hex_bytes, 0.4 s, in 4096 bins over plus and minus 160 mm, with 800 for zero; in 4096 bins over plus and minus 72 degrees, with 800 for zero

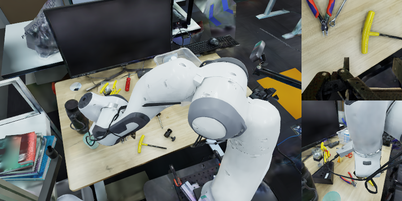R -112 873 443, 35 94 4, 94 -35 -5, 67. Camera 1004, 0 79 61, 100 0 0

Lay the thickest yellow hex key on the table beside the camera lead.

7FF80D7E68058057FE00B
